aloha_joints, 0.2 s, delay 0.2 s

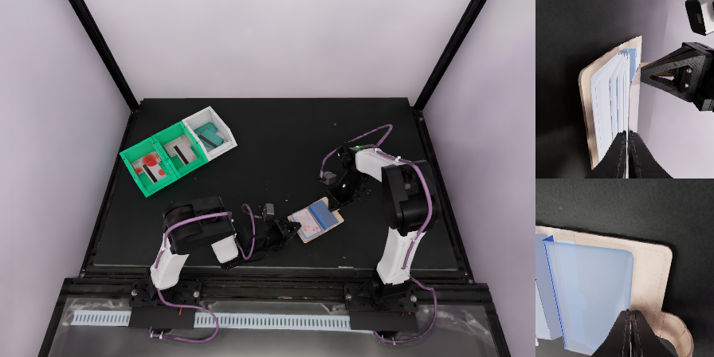R joints 12 110 66 -55 -20 -25, 277 -192 17, -20 30 -93, 54 -76 -36, 0. L joints -63 119 28 72 -3 -90, 205 -75 33, 48 -82 -32, 15 -27 95, 1. Camera -171 -12 956, 51 3 -86, 2 -100 -2
[-1.091, 2.074, 0.485, 1.265, -0.058, -1.576, 0.01, 0.205, 1.912, 1.157, -0.963, -0.348, -0.437, 0.00]

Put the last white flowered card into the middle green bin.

[-1.088, 2.082, 0.488, 1.279, -0.053, -1.578, 0.00, 0.211, 1.944, 1.161, -0.956, -0.317, -0.435, 0.00]
